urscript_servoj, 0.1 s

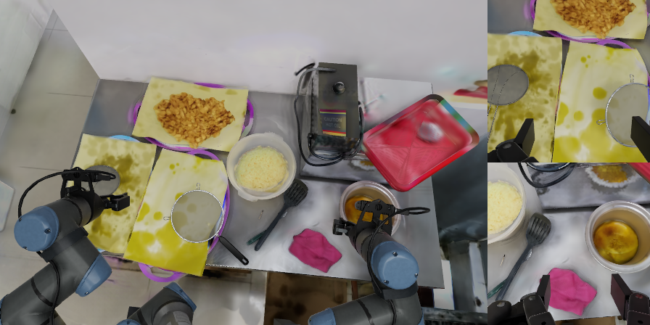R joints -68 -53 -115 -78 79 22, 371 -325 403, 45 -2 -89, -5 -100 0, 59. L joints -45 -54 -111 -84 70 40, 379 348 426, 48 0 -88, 2 -100 1, 88. Camera 164 -45 1307, 37 4 -93, 10 -100 0
servoj([-1.1819, -0.9328, -2.0009, -1.3559, 1.3795, 0.3887]) # right
rq_move(85) # right
servoj([-0.7796, -0.9486, -1.9331, -1.4594, 1.2218, 0.6912]) # left
rq_move(0) # left

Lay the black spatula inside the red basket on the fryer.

servoj([-0.9769, -0.9326, -2.1103, -1.3502, 1.2840, 0.7110]) # right
rq_move(176) # right
